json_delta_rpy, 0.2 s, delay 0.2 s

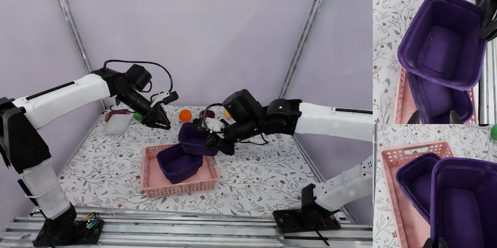R 171 -69 220, 29 65 -70, 96 -23 19, 5. L 255 66 248, -7 -70 -71, -98 -9 19, 28. Camera -225 11 638, 78 -3 -63, -5 -100 -2

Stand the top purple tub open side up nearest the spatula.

{"right": {"position": {"x": 15.9, "y": -19.7, "z": 0.1}, "rotation": {"roll": 0.0, "pitch": -0.1, "yaw": -5.4}, "grip": 0.00}, "left": {"position": {"x": 0.0, "y": 0.1, "z": 0.3}}}
